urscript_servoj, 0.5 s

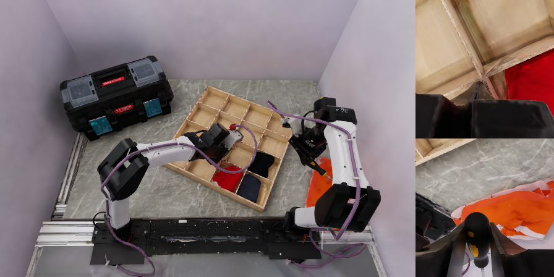R joints -10 78 75 -81 -8 -51, 213 -346 172, 11 12 -99, 66 -75 -1, 27. L joints -52 108 73 -21 1 1, 269 -48 54, 32 -45 -83, -80 -60 1, 0. Camera -178 11 956, 52 -2 -86, -1 -100 1
servoj([-0.1668, 1.3675, 1.3043, -1.4170, -0.1359, -0.8829]) # right
rq_move(177) # right
servoj([-0.9123, 1.8847, 1.2727, -0.3706, 0.0193, 0.0108]) # left
rq_move(255) # left

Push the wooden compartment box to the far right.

rq_move(255) # right
servoj([-0.8895, 2.1607, 1.6461, -0.5214, 0.0009, 0.0061]) # left
